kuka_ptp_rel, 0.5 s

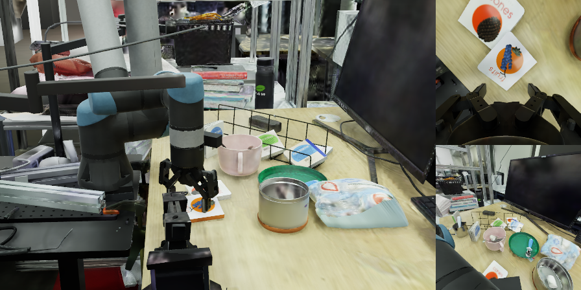R joints -260 -98 146 -138 -90 -127, 185 -271 44, 0 0 -100, 73 -68 -1, 85. Camera 27 -1256 586, 21 91 -37, 97 -23 0

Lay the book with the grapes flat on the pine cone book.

PTP_REL {A1 0.47, A2 4.19, A3 2.44, A4 -6.91, A5 0.17, A6 -0.03}
